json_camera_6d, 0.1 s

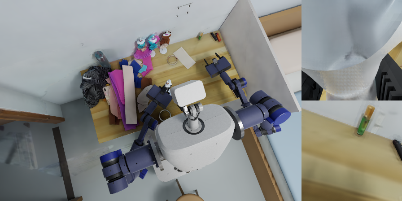R 448 -320 1314, -32 -80 51, 86 -47 -21, 82. L 115 -100 1169, 56 -72 41, 81 57 -10, 26. Camera 1359, 0 -18 -98
{"right": {"position": [0.448, -0.320, 1.314], "rotation": [-0.404, -0.367, -0.838, 0.857, -0.473, -0.206], "gripper": 0.082}, "left": {"position": [0.115, -0.100, 1.169], "rotation": [0.164, -0.391, -0.906, 0.814, 0.572, -0.100], "gripper": 0.026}}

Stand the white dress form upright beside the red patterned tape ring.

{"right": {"position": [0.448, -0.321, 1.314], "rotation": [-0.403, -0.365, -0.839, 0.857, -0.472, -0.206], "gripper": 0.082}, "left": {"position": [0.115, -0.100, 1.172], "rotation": [0.163, -0.388, -0.907, 0.814, 0.572, -0.099], "gripper": 0.022}}
